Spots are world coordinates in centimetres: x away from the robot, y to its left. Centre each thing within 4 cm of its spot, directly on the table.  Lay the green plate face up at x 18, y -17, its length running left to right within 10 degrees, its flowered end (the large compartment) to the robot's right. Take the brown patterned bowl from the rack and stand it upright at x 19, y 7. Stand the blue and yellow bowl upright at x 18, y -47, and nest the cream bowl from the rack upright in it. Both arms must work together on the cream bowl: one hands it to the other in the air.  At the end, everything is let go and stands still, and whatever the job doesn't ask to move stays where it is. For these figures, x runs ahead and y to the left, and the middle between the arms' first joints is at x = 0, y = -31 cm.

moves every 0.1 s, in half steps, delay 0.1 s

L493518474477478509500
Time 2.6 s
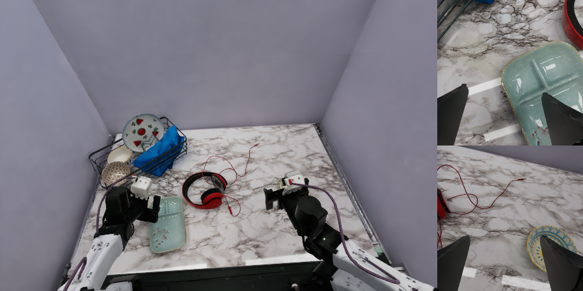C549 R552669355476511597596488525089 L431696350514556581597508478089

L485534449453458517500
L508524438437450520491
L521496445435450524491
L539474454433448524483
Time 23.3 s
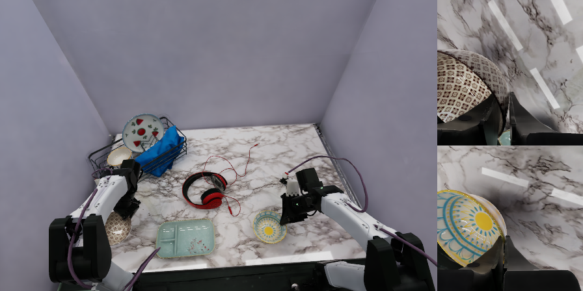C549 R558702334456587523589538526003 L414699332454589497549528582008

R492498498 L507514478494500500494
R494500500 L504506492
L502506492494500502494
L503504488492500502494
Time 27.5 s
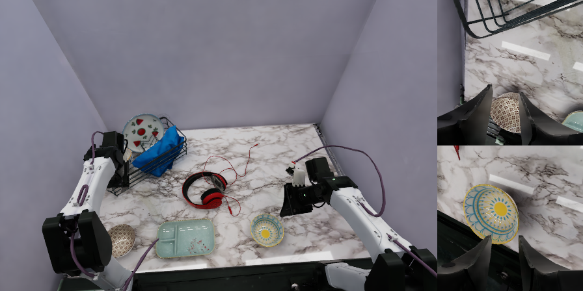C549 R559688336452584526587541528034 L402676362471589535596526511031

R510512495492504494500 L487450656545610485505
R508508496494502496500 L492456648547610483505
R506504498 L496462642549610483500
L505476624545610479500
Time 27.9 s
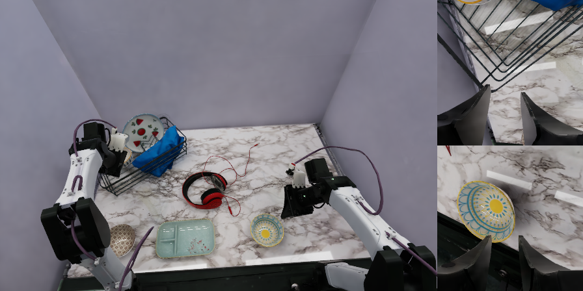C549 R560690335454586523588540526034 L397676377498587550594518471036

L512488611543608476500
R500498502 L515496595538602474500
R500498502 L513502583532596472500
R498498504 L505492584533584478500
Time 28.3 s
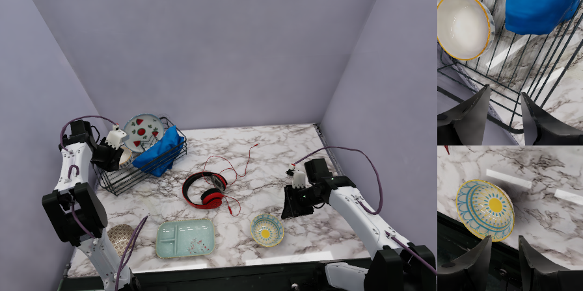C549 R560690335455586523588540526034 L394680388525582552579514440036

R498498502 L501484584533572482500
R498498502 L512476573533554484500
R500498504 L524470565531540486500
L532470538525528485500
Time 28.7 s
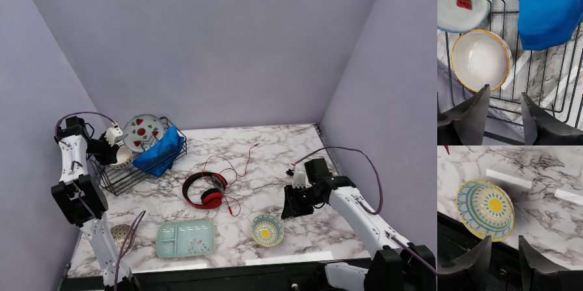C549 R560690335455586523588540526034 L390683399539578549562517424036

R500498502 L530466528521520485500
R498498502 L527466522519514485500
L523466521519512487500
L523470521519510487500
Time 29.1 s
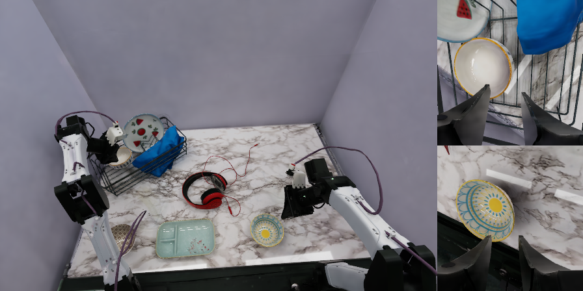C549 R560690335455586523588540526034 L391683399542577548559517421036

L521470523519510487500
L521470523519508487500
L517474521517508489500
L515482515513506491500
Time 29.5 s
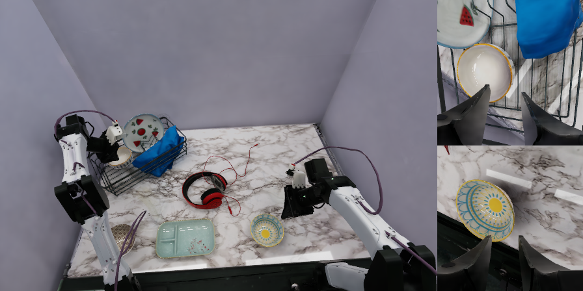C549 R560690335455586523588540526034 L392681401545574550558519421036

L511486511508504494500
L506490506506502496500
L502494502
hold
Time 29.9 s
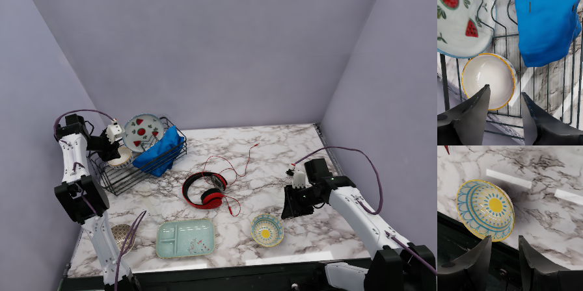C549 R560690335455586523588540526034 L393679402548570553557520420036

hold
L500500496
L500502496
L500502496
L500500496
L500500496
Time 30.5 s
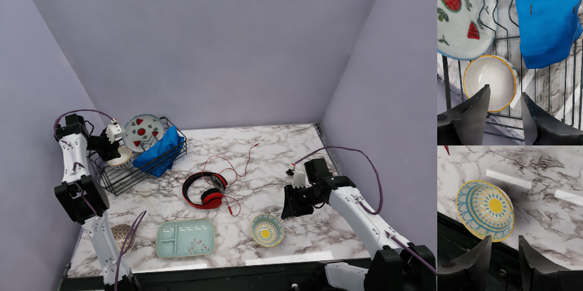C549 R560690335455586523588540526034 L393679403549570553557520420036

L498498496
L498498496
L498496498
L500494498
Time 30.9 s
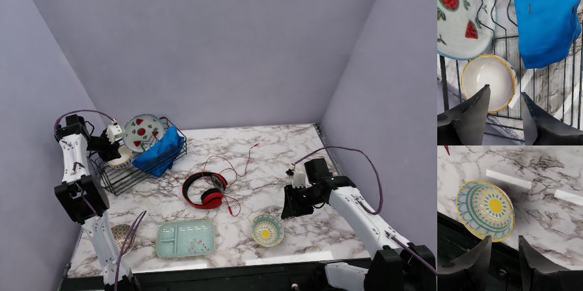C549 R560690335455586523588540526034 L394680402549570552557520420036

L500494498
L492526498491494516500
L484556497482488531500
L486580497476486535500
L496590506474486533500
L497580516480490527500
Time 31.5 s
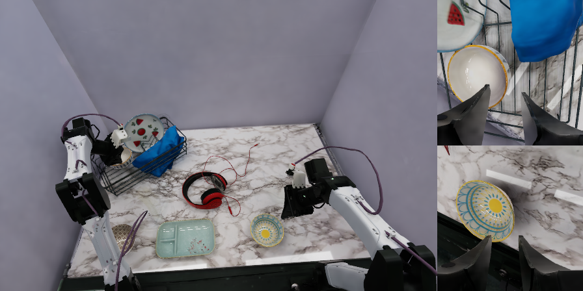C549 R560690335455586523588540526034 L395691400538581544557517420036

L493574522487492521500
L485576519491492514500
L483592515490494507500
L486602505486494503500
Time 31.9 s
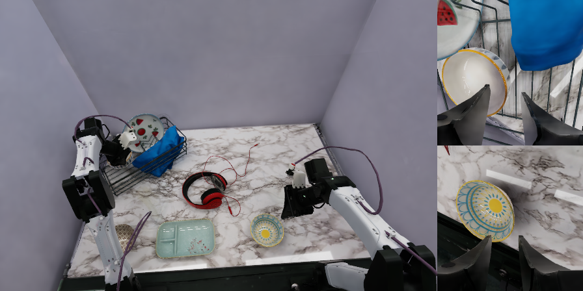C549 R560690335455586523588540526034 L394694402532584544557520421036

L490602501486496501500
L494582498488496499500
L494560500490496499500
L488532507496498500500
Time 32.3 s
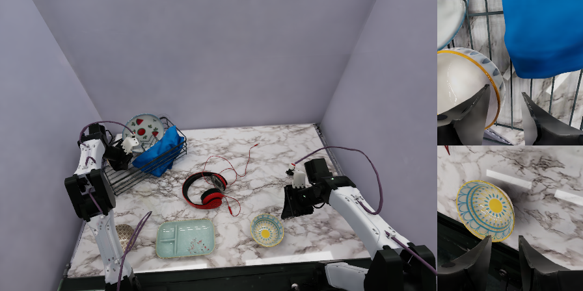C549 R560690335454586523588540526034 L394702402532585541558517420036

L481516509500500500500
L481516509500500500464
L488518507500500500464
L490524503498500498478
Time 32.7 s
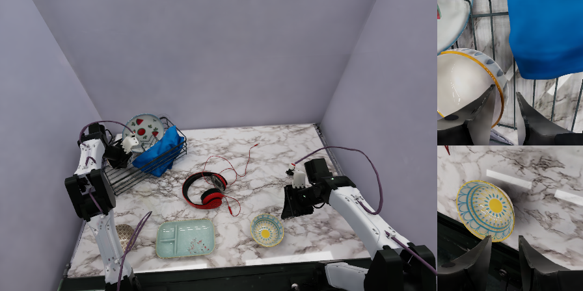C549 R560690335454586523588540526034 L393702402532585542558517421005

L494520508
L495520510
L496522508
L509502486492502496497
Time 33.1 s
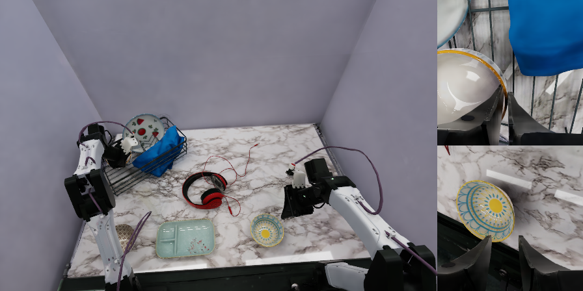C549 R560690335454586523588540526034 L393704402532586541559516421005

L520472465486502493497
L520432473492502496497
L517400489500502500497
L508390502510504503497
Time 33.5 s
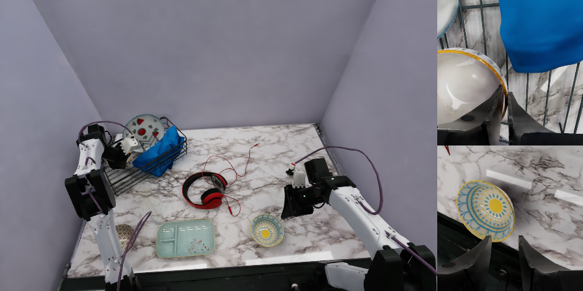C549 R560689335454586523588540526034 L394698400533586538559513420005

L501394512518506507497
L510422473512508505497
L524436435506512504497
L545426386502514504497
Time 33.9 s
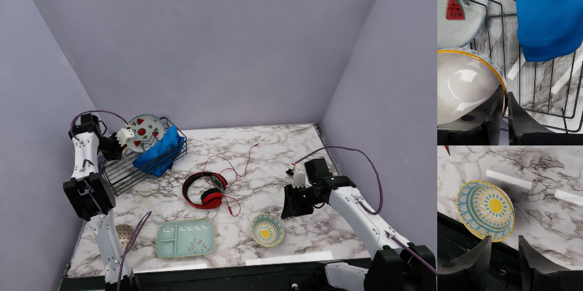C549 R560689335454586523588540526034 L395690398533586539556516419005

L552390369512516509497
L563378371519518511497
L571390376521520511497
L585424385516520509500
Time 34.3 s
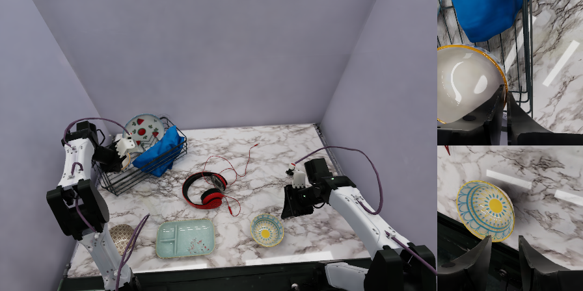C549 R560689335454586523588540526034 L405673373533585541549522416000

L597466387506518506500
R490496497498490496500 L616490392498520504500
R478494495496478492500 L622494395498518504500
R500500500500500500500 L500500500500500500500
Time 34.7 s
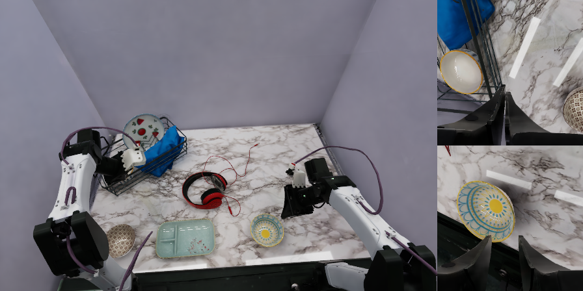C549 R558688337453585523587539530034 L423668358537584538537524410000

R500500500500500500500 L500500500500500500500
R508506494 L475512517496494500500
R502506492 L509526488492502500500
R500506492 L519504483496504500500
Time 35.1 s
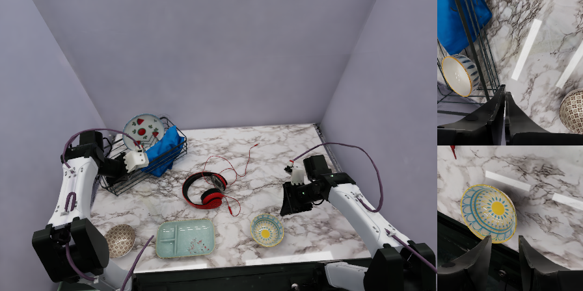C549 R559687337454585524587539529034 L420669361537584540539525411000

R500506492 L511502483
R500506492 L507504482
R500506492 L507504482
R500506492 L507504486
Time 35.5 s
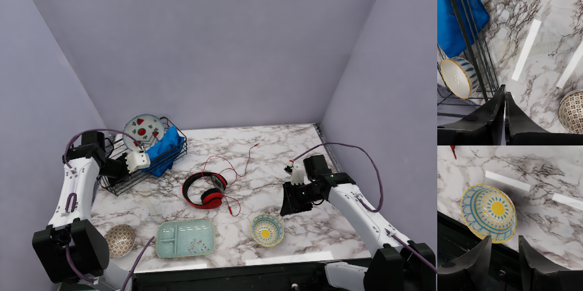C549 R559687337454585524587539529034 L420669360537584540539525411000

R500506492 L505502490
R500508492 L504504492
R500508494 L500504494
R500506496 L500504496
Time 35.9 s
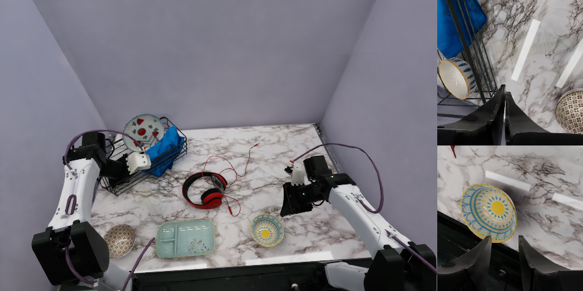C549 R559688337454585524587539529034 L421669359537584539539524411000

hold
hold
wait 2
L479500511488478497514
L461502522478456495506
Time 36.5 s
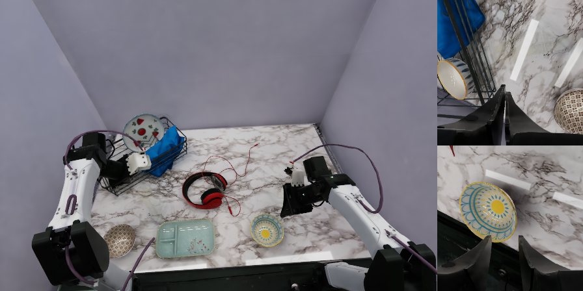C549 R559688336454586523587539529034 L421669359537585538541522412006

L433500556471432490512
L413502587467416486500
L404512609469406484518
L405524613471402484512
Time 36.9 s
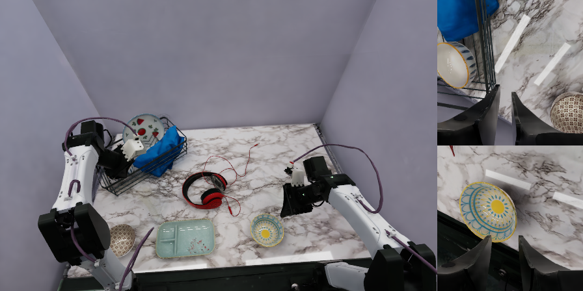C549 R559688336454586523587539529034 L411668371529588538566510426016

L430540604473410484520
L448548597477416485513
L471552580483436485511
L488550569491452487500
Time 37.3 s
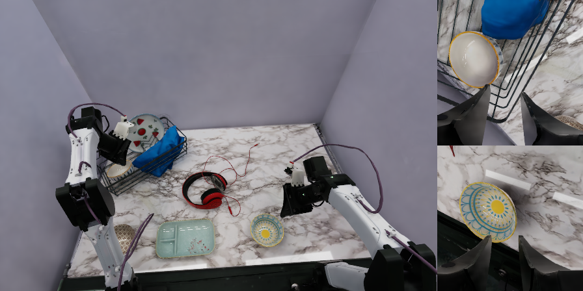C549 R559688336454585524587539529034 L403676390520590538590497457038

L496532542494470492500
L497514522498482498500
L497502514500490500500
L493498512502492502500
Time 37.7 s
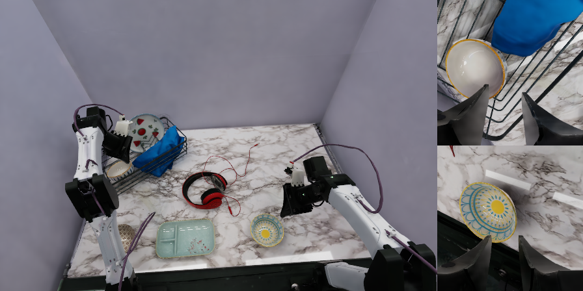C549 R559688336454585524587539529034 L403679392520591537594493465038

L491498512502494502500
L491502512
L493504510
L494510506
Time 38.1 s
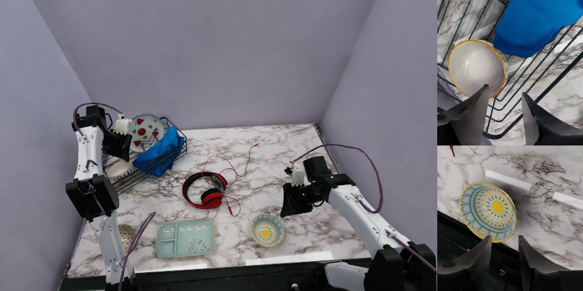C549 R559688336454585524587539529034 L402678393519591538594494467038

L496508506
L498504504
hold
L500496500
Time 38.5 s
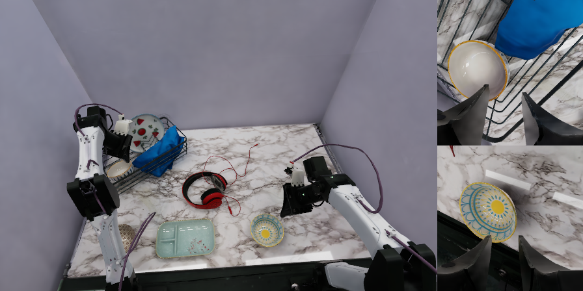C549 R559688336454585524587539529034 L402680393518591537594494468038

L500496500
L500496500
L500496500
L500496500
L500496500
L500496500
L500496498
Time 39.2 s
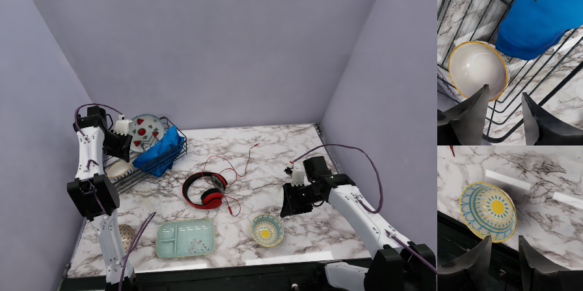C549 R559688336454585524587539529034 L402680394518591537594494468038

L500496498
L503526486490508503500
L503556474479516509500
L504562492483520513500
L505552518493522516500
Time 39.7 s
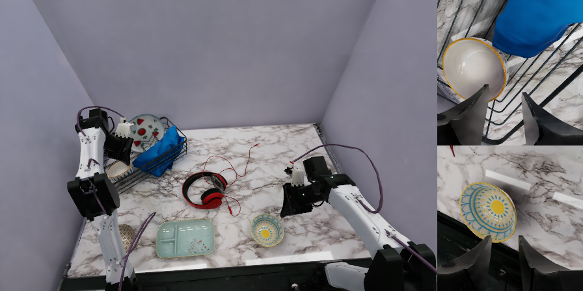C549 R559688336454585524587539529034 L402686391518594530593493465038

L503544524501516512500
L499554516500512508500
L496562504498506504500
L492552500
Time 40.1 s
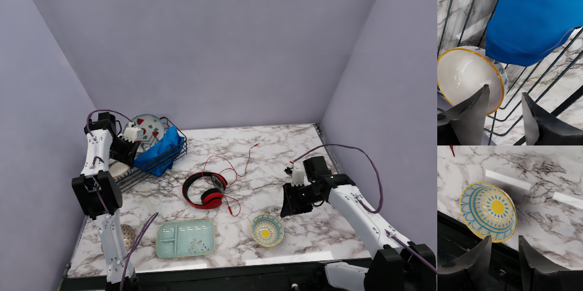C549 R559688336454585524587539529034 L404694392517595527591495459038

L494534496500502504500
L494520492502502504500
L496500496
L496490498504502502500
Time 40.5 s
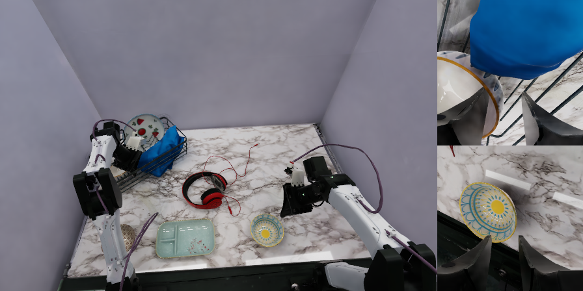C549 R559688336454585524587539529034 L404702390517596524591494460038

L490482503504498502500
L486484501502496500500
L488482501502496500462
L492482504502496500462
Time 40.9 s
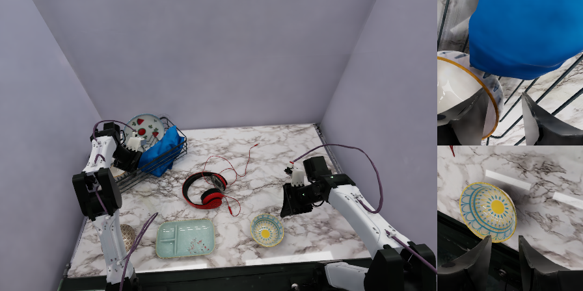C549 R559688336454585524587539529034 L404702390517596524591494460025

L492484504502496500476
L496484506504500500494
L496484506504500500494
L496484506504500500494
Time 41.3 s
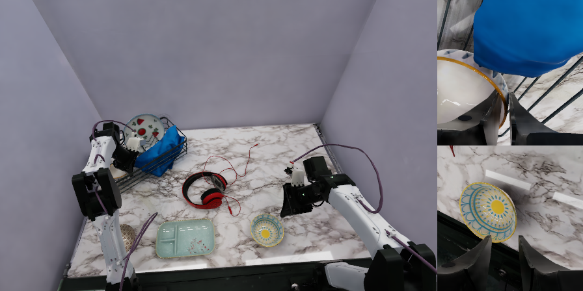C549 R559688336454585524587539529034 L403702390517596524592494461008

L496484506
L496486504
L498492502
hold
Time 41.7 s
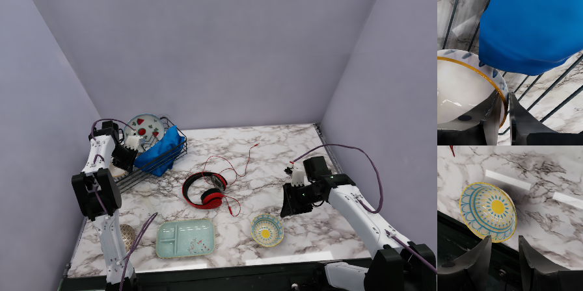C549 R559688336454585524587539529034 L403700390516595525592495461008

hold
hold
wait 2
L509466490500500492494
L515434483503500486494
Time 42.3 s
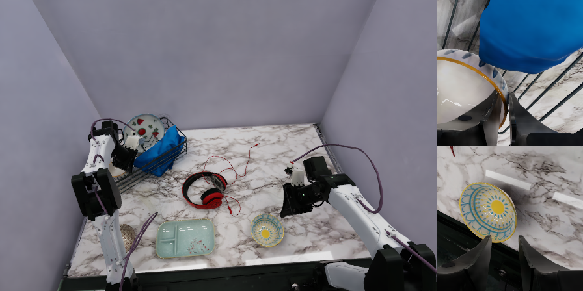C549 R559688336454585524587539529034 L403698390518595525592493461008

L511404479507500484494
L505390478509498486494
L494392494516500495494
L487398513522504501494
